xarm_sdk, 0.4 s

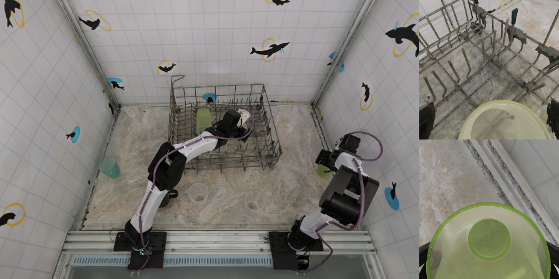R 312 -509 81, 41 -26 -88, -54 -84 0, 82. L 489 -121 141, 68 -51 -53, -64 -76 -8, 94. Camera -171 15 971, 57 2 -82, 0 -100 -2
right.set_servo_cartesian([312.4, -509.2, 81.1, 179.7, -28.9, -32.5])
right.set_gripper_position(730)
left.set_servo_cartesian([489.1, -120.8, 140.8, -171.3, -57.3, -47.3])
left.set_gripper_position(838)

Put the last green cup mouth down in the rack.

right.set_servo_cartesian([298.7, -483.2, 107.4, 185.3, -24.0, -33.1])
right.set_gripper_position(684)
left.set_servo_cartesian([463.7, -102.3, 162.7, -172.7, -56.9, -46.5])
left.set_gripper_position(847)
